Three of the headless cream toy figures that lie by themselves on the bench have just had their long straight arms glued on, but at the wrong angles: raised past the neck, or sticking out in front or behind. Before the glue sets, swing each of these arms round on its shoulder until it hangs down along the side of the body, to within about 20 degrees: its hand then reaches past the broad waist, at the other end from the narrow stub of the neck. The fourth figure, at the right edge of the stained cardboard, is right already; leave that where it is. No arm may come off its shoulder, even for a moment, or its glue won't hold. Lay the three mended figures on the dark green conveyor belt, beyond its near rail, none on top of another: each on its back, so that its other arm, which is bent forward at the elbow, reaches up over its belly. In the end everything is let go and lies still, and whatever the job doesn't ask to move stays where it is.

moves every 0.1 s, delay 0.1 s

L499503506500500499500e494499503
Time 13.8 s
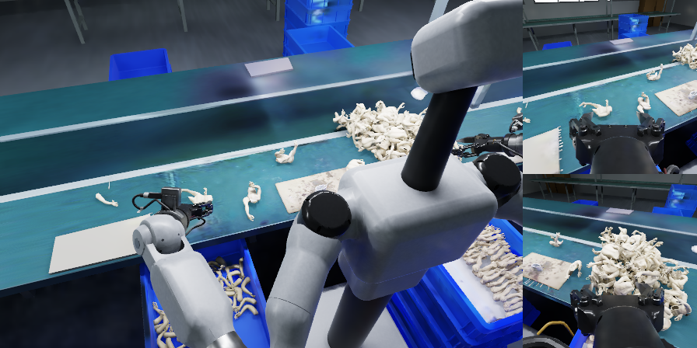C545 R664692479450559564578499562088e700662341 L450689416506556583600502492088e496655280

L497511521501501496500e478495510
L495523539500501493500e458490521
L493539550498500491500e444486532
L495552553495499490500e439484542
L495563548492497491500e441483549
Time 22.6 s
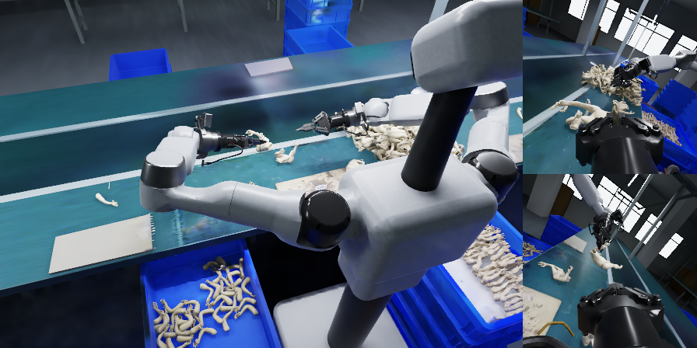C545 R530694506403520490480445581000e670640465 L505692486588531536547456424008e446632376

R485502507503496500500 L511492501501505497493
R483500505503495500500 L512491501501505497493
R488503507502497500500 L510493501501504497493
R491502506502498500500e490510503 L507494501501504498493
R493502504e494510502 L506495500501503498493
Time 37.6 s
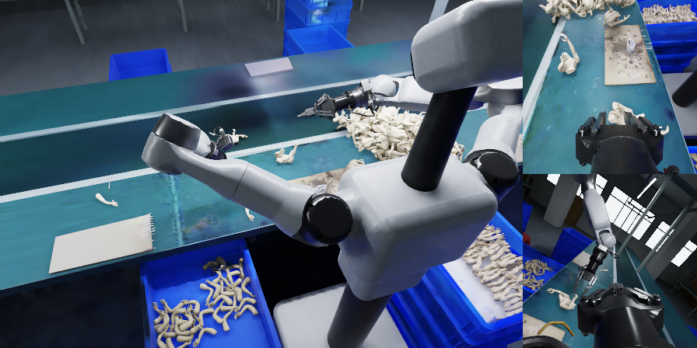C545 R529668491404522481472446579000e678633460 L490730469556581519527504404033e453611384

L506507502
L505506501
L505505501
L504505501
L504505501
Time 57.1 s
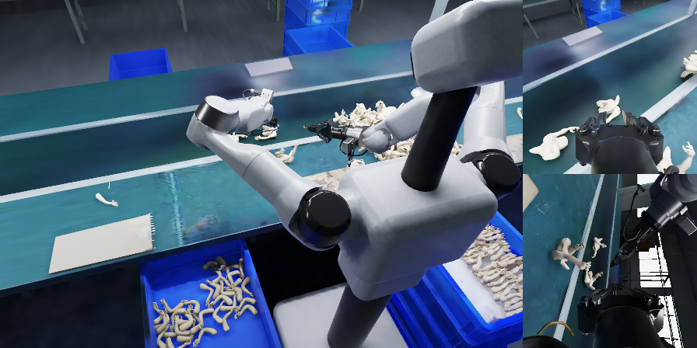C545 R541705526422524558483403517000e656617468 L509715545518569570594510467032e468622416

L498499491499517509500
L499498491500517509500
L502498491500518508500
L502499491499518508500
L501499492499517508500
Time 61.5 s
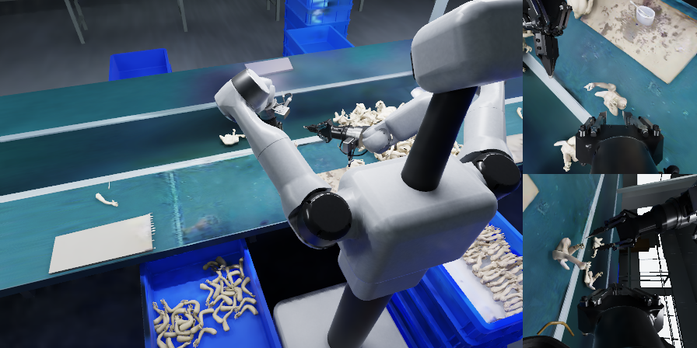C545 R541705526422524558483403517000e656617468 L517727516522596514448524418032e486610427

L504510502
L502507503
L501506502
L501505502
L501505502
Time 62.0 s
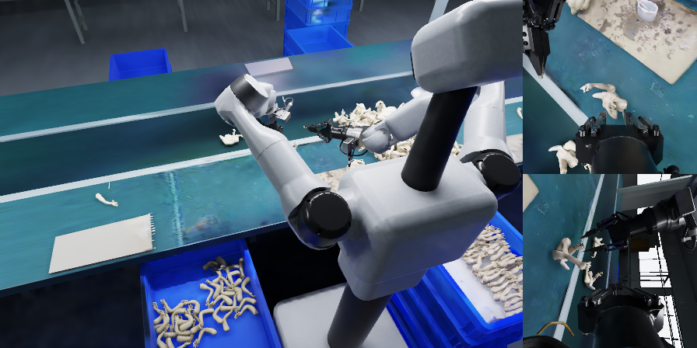C545 R541705526422524558483403517000e656617468 L518731516522596514448524418032e486614428

L501506503e497509501
L501506502e496510501
L501503501
hold
L499499502
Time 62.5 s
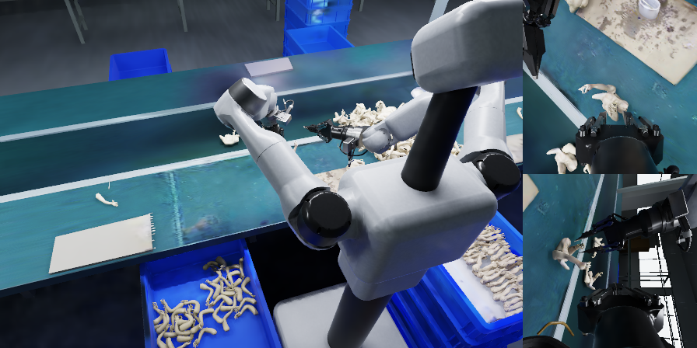C545 R541705526422524558483403517000e656617468 L518734517523596514448524418032e485617429

L499499501
hold
hold
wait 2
L500500500500500501468
L500500501500500501468
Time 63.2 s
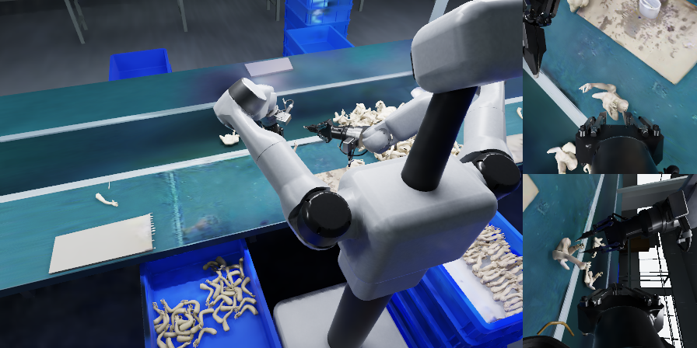C545 R541705526422524558483403517000e656617468 L518734517522596514448524418027e485617429

L500500500500500500480
L500500500500500500491
L499500500500500500492
L500500500500500500493
L500500500500500500493
L500487500
L499474500
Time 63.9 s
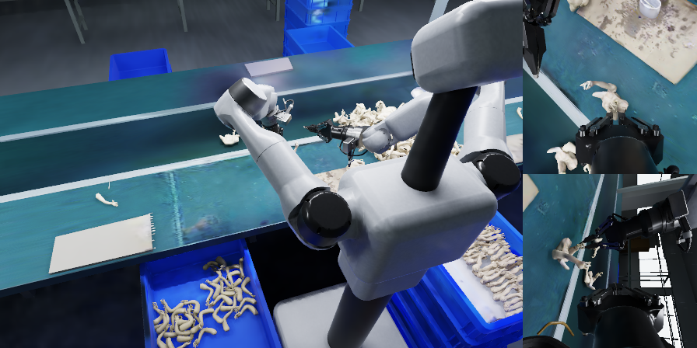C545 R541705526422524558483403517000e656617468 L518733517522597514448524418008e485616428

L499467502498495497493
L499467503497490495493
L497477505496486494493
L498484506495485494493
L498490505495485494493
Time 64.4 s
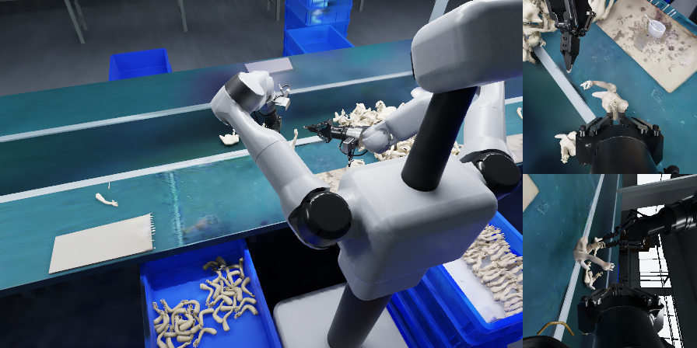C545 R541705526422524558483403517000e656617468 L518720517526596512462522410008e483612426

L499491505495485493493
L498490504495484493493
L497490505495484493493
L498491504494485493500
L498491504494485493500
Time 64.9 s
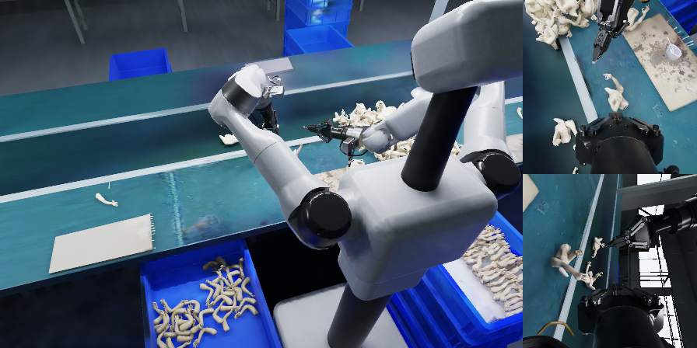C545 R541705526422524558483403517000e656617468 L517715519535593511491515402000e482614426

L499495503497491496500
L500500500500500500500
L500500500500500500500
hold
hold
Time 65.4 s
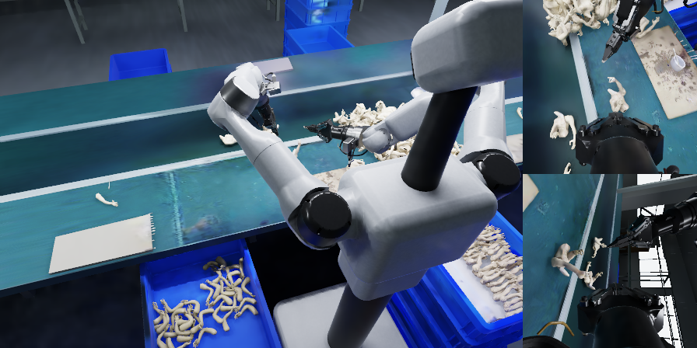C545 R541705526422524558483403517000e656617468 L517713520537592511501512401000e482615426

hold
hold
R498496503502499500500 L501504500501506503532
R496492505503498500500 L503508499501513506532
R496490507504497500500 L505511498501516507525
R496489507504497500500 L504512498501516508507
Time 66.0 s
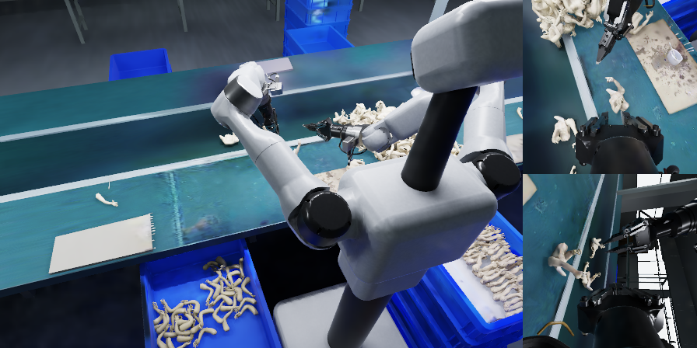C545 R540703527421523556483403515000e655616468 L517714520534594509489513401028e484615428

R497490508504498500500 L502512498501515508500
R496489508504498500500 L504512498501516508500
R496490507504497500500 L503512498501516508500
R496489507504497500500 L503512498501516508500
R497490508504497500500 L504512499501516507500
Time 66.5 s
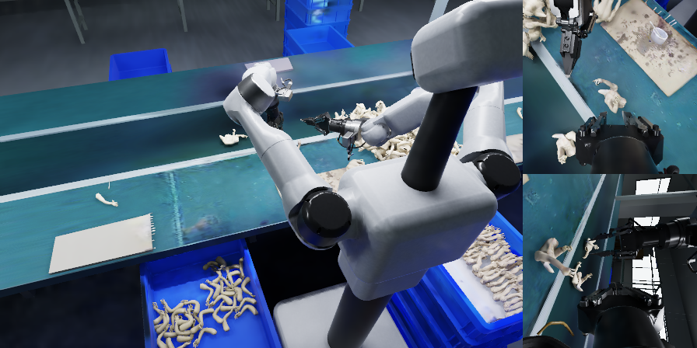C545 R538698530418519554482402507000e654615467 L519719520523597503460512409031e491616432

R496489507504497500500 L504512499501516507500e508507507
R497489508504498500500 L504514499501515508500e507509506
R496489507504498500500 L507515499501515507500
R497492506503498500500 L508519498501510504500
R499494504502499500500 L505520498500504501500
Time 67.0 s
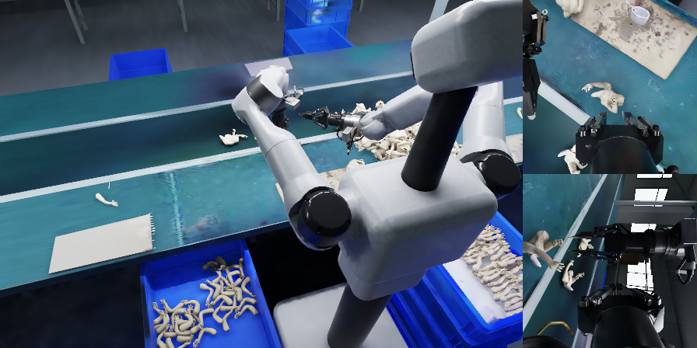C545 R536694533415516551481402500000e653613467 L521726520511599501437508423031e495619435

R500496503502499500500 L500519497e496517502
R499497502 L501515499499502501500e495517502
R499498502 L504511499
R499498501 L503509500
R500498501e503503500 L501507500
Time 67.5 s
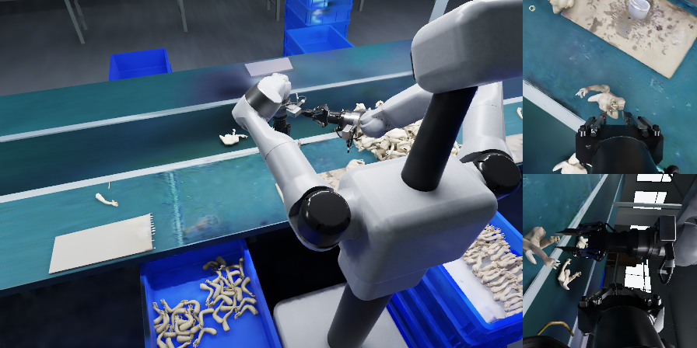C545 R535692534415515550481402498000e652613467 L521733519509600500435506425031e495625437

R500498501501499500500e503503500 L501506500
R500498501 L501506500e494510499
R500499501 L501507500e493512499
R499499501 L503507499
L501504499
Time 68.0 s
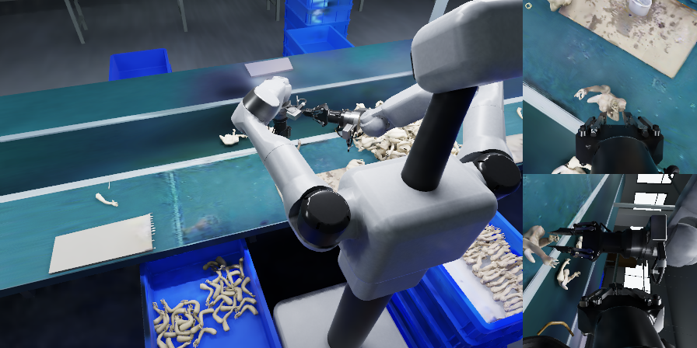C545 R535692534414515549481402497000e653613467 L522736519509600500434506425031e494628437

hold
hold
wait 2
L500501500501501500469
L500501500501501500469
L500500499500500500480
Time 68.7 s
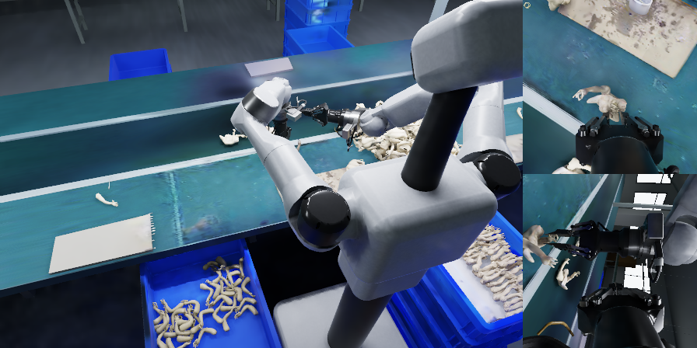C545 R535691535414515549481402497000e653613467 L522737519510600501434507425017e494629437

L500499501500500500488
L500499501500500500489
L501500500500500500489
L501485500
L500471500
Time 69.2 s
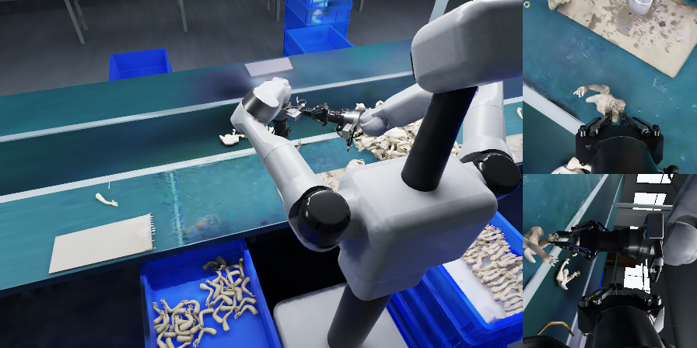C545 R535691535414515549481402497000e653613467 L522736519509600500434506425012e493628436

L495460505501493497490
L492460507501487493490
L489466508500484491490
L488472510500483491490
L489475510500482491490
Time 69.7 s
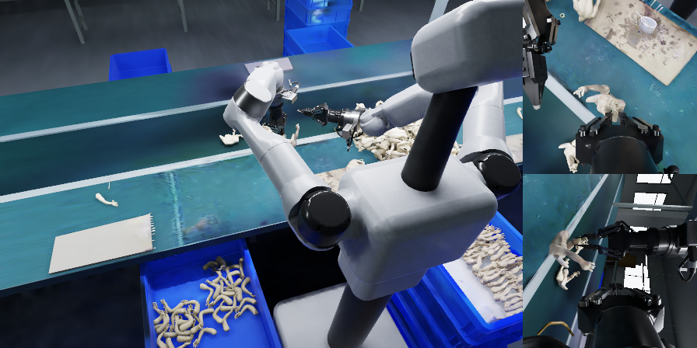C545 R535691535414515549481402497000e653613467 L520719521519598502449512415012e489623433

L489475509500482491490
L488475509501482491490
L488475509501482491490
L489475509500483491490
L490475509500483491490
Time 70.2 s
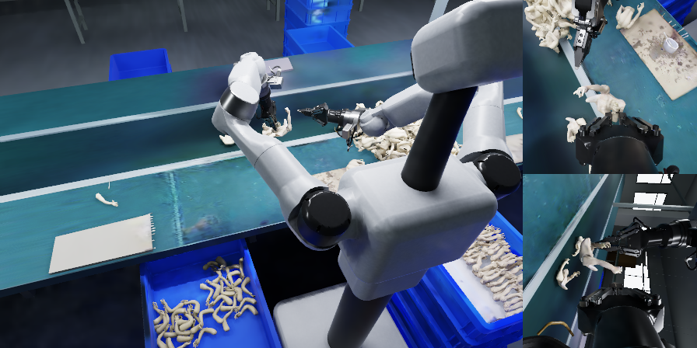C545 R535691535414515549481402497000e653613467 L514707525532594511481517403012e482621428

L493484506501490494490
L496493502501497498490e499494497
L502500500e503495501
hold
hold
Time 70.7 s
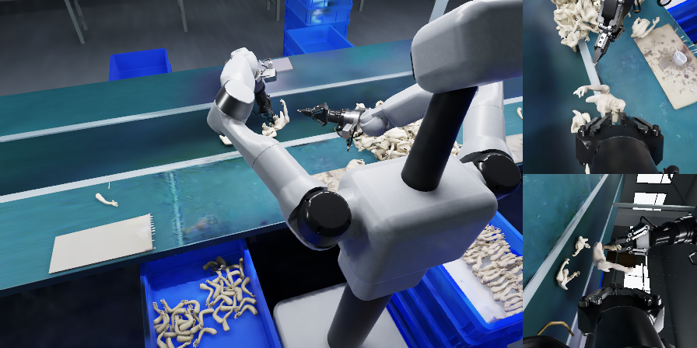C545 R535691535414515549481402497000e652614468 L512702527537592515494518402012e480619426

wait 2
R493498503505501502500
R486497506510502503500
R480501508507501501500
R479502511
R478499514
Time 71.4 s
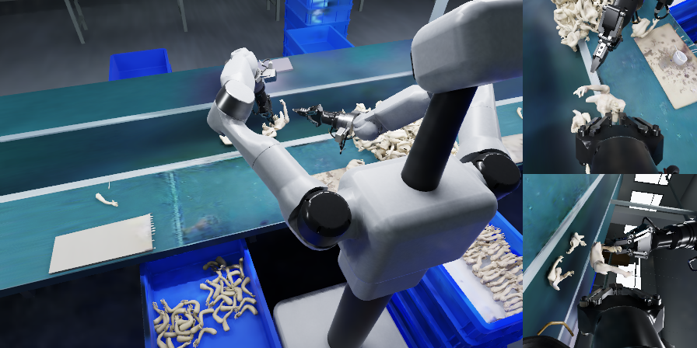C545 R529691537415508551483402488000e647617470 L512702527537592515494519402012e480619426

R477501512
R482497500
R486493487
R490495478
R490498473e503500500
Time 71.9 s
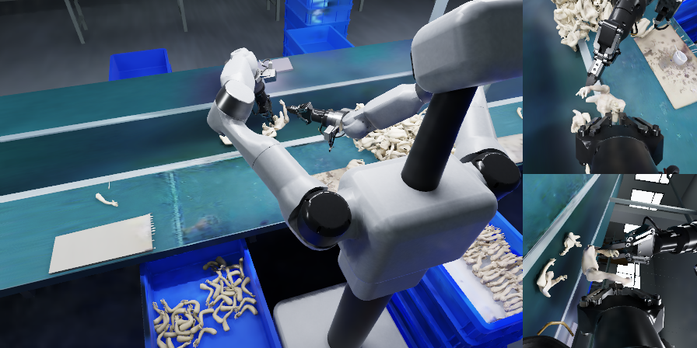C545 R520690537415508552483402487000e641618471 L512702527537592515494519402012e480619426

R492504473e503504501
R494508474
R497515476
R498517478
R500519483
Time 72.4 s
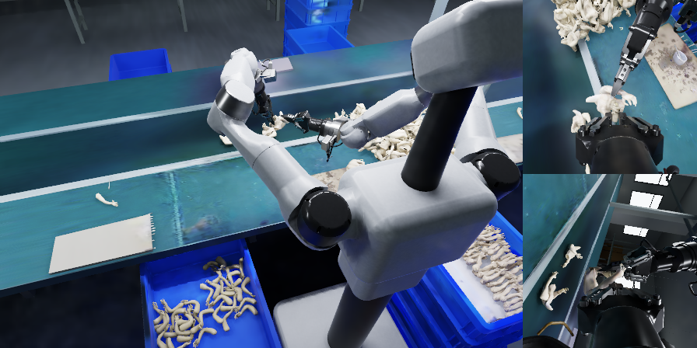C545 R517693526415508552483402487000e641620472 L512702527537592515494519402012e480619426

R501520486
R503519490
R504518493
R504514496
R504512498
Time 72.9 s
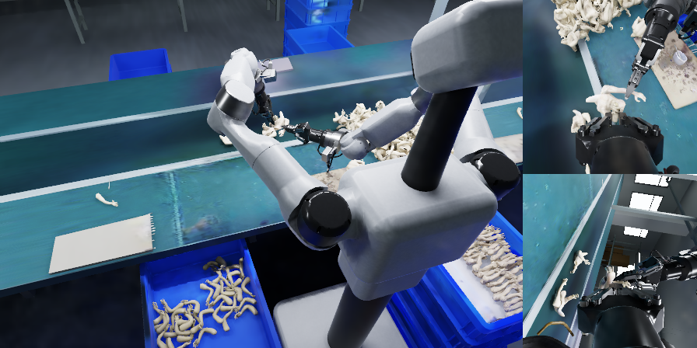C545 R517701520415508552484402488000e641625473 L512702527537592515494519402012e480619426

R513499492
R521488484
R522476482
R519473482
R515469487
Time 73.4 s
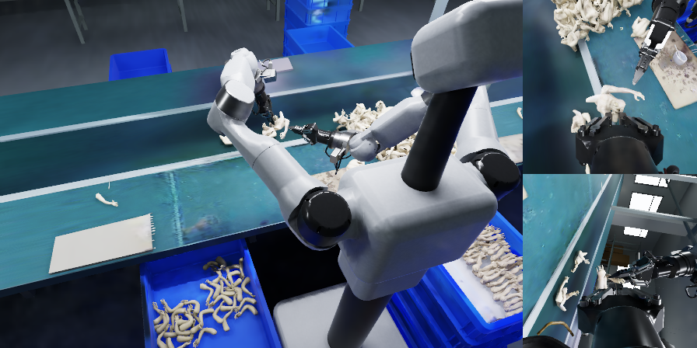C545 R525696515415508552484402488000e647621471 L512702527537592515494519402012e480619426

R512468490
R506479495
R503494497
R502503498
R502502499
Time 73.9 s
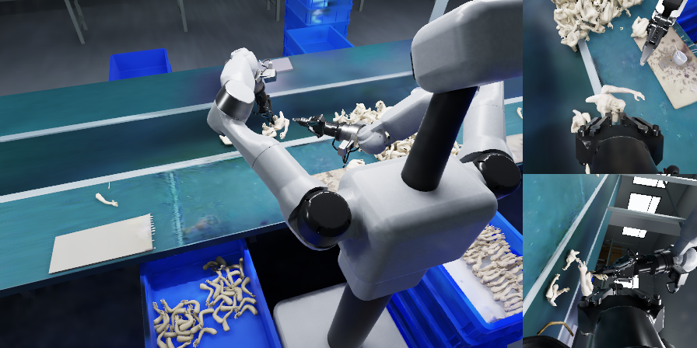C545 R528686512415508552484402487000e653613467 L512702527537592515494519402012e480619426

R502501500
R502502500
hold
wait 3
R500500500500501500540 L486505502501493501490
R500500500500501500540 L472510503501486501490
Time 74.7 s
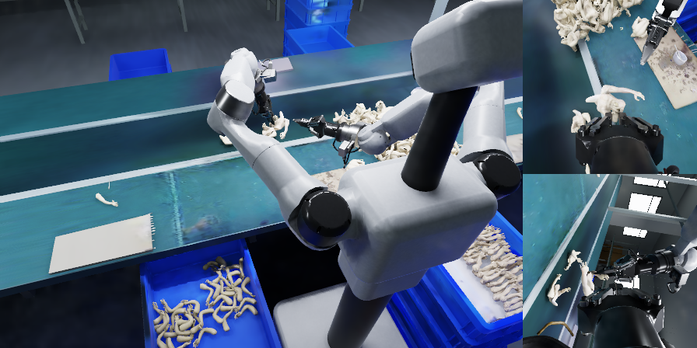C545 R529686512415508552483402488003e653613467 L512703527536592516495519402012e479619425

R499499499500500501537 L472510500500488501490
R499499500500500501518 L472509500501489501490
R499499500500500500506 L471511502502486501490
L473510500501488501490
L474510500501488501490
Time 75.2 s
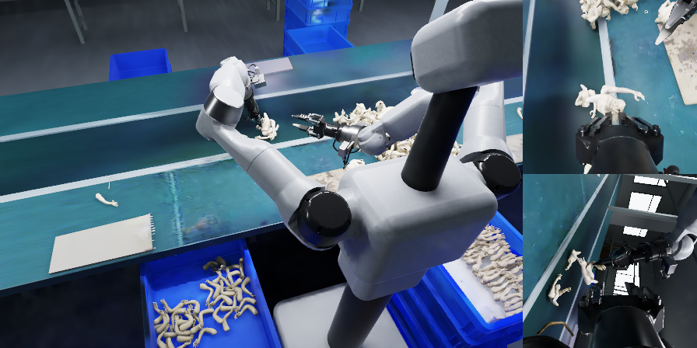C545 R529687512415508552483402488043e653613467 L497707529530592526518522404012e473620420

Re494495500 L472512502501486501490
Re494495500 L474511499500489500490
L473511500501488500490
R501502500 L469512502502485501490
L475511500501489501490
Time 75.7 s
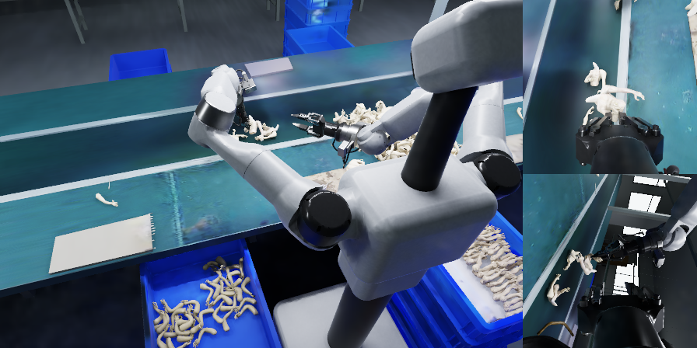C545 R528686512415508552483402488043e652612467 L484712531522591535538525411012e469622416

L476511499500489501490e496501496
L471512502501485501490
L473510500501488501490
Re493494500 L473511500501488500490
Re493494500 L469513501501486500490
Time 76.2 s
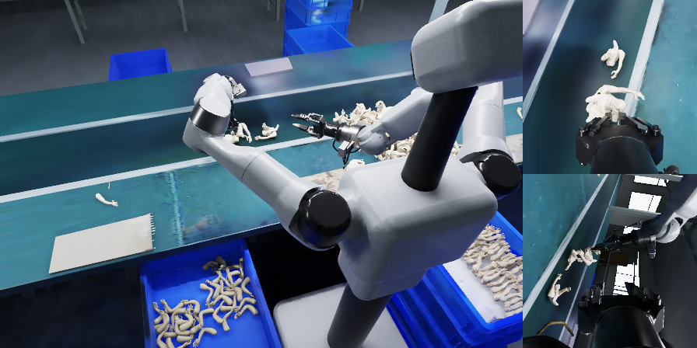C545 R529687512415508552483402488043e652612467 L471717532512590541556528422012e466624414

L474511500501489501490
L473510501501488501490
L471510503502485500490
L475510501501488500490
L473510500501488501490e502502503
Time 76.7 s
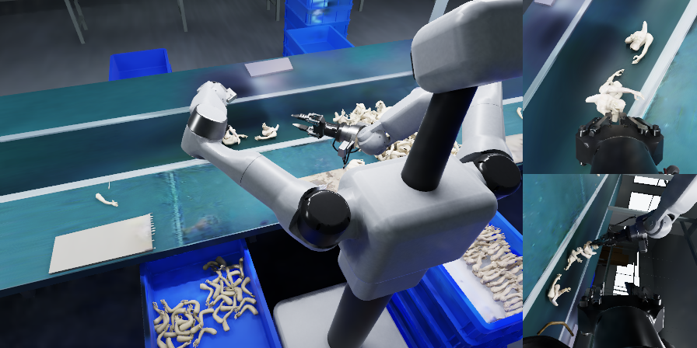C545 R528686512415508552483402488043e650610467 L457722533501589545572530438012e464628413

L469510503502485501490e504502506
Re494495500 L472510501500489502490
Re493494500 L471511500500488501490
L468512502501485501490
L474510501501488501490
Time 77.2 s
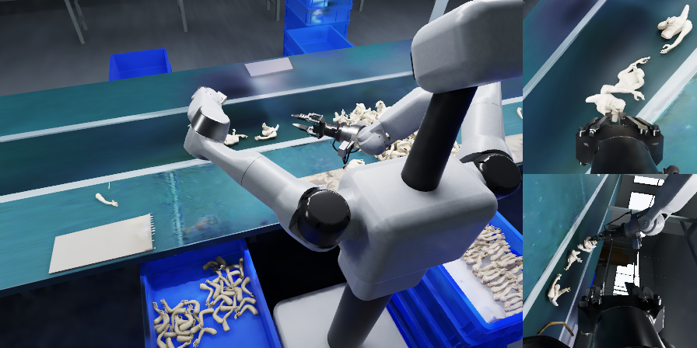C545 R528686512415508552483402488043e649609467 L443727534490588546584533456012e466630415

L479510502501490501490
L480510502502490500490e508504509
L480511501501491500490e509503510
L479508499500493502490
Re494495499 L486503500500495501490
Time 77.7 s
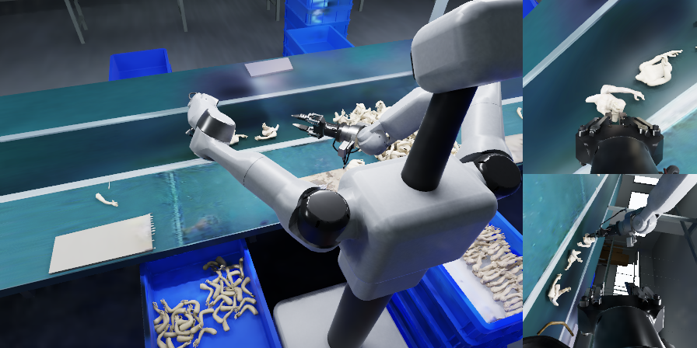C545 R529687512415508552483402488043e648609467 L433732535481587545590534472012e468634419

Re493494499 L494508499
L498509500500498500490
L499510499
L499508499e505498505
L499506500e507496506
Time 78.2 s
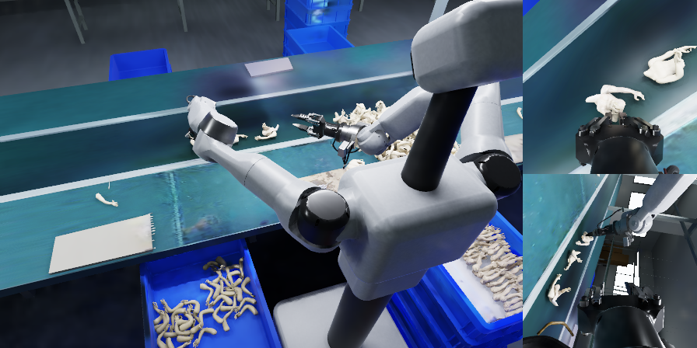C545 R528686512415508552483402488043e647608467 L430735535479587545591534477012e469637420

L495504499
L495503500
L497504500500499501490
Re493495499 L500505499
Re493495499 L500503499
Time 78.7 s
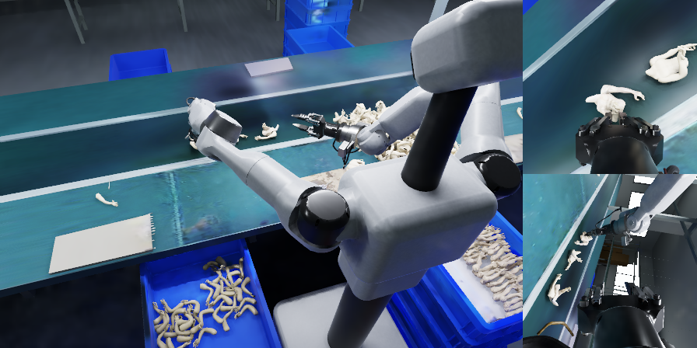C545 R529686512415508552483402488043e646608467 L429737535478587545591535477012e471637422

L500502499
hold
hold
hold
hold
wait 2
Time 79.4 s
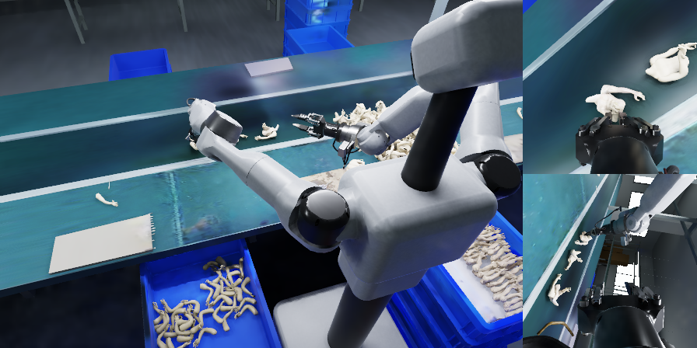C545 R529687512415508552483402488043e645607467 L429738535478587545591535477012e471637422

hold
L500500500500500500529
L500500500500500500529
L501500500500500500523
L501500500500500500507
hold
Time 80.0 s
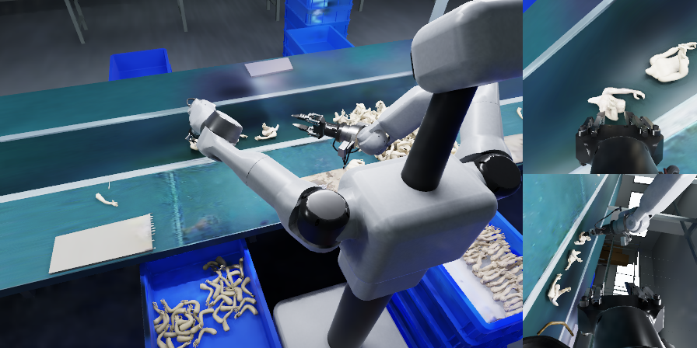C545 R528686512415508552483402488043e645606467 L429738535478587544591535477039e471637422

hold
hold
L502488494
L505476488
L506461489
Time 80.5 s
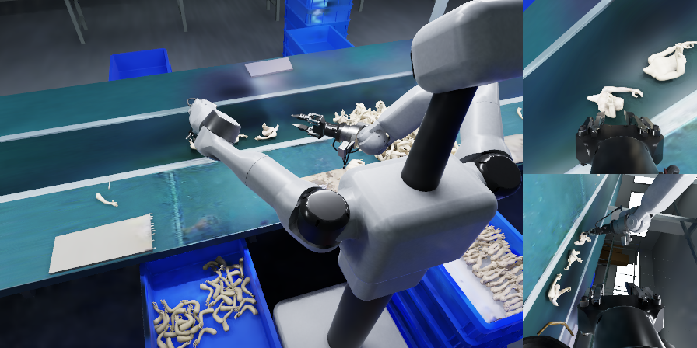C545 R528686512415508552483402488044e645606467 L430736533477587544591535477039e470634420

L508455491
L507450493e499456487
L504447493e504454489
L499466495
L500488498
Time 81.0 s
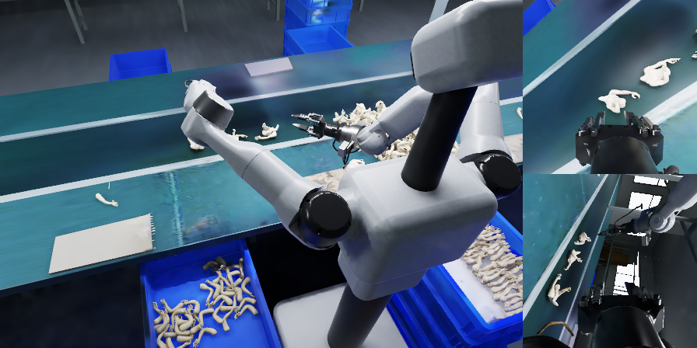C545 R528686512415508552483402488044e645606467 L432713529478586545591535478039e467617413

L501504497
L500503498
L500502498
L500502498
hold
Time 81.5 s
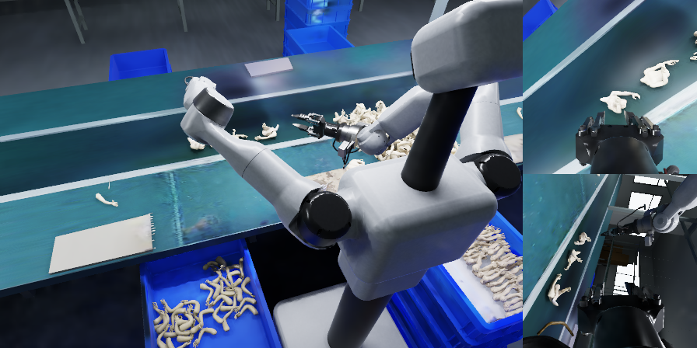C545 R528686512415508552483402488044e645606467 L433712529477587545591535477039e467615412

hold
hold
hold
hold
hold
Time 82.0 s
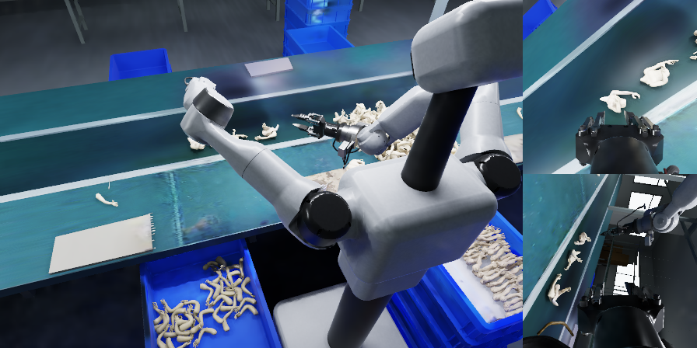C545 R528686512415508552483402488044e645606467 L432712529478587545591535477039e467615412

hold
hold
hold
hold
hold
